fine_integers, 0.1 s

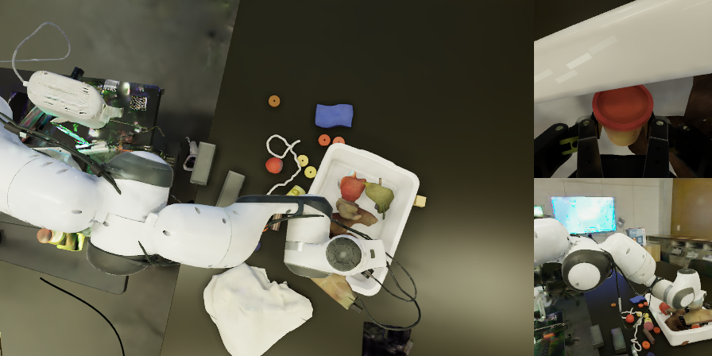R 815 -61 29, 26 -2 -96, -84 49 -24, 44. Camera 568 -47 1139, -3 15 -99, 98 18 0
81512,-6068,2863,-14646,25206,-2263,4427

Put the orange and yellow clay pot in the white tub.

81804,-6123,3128,-14619,25207,-2404,399
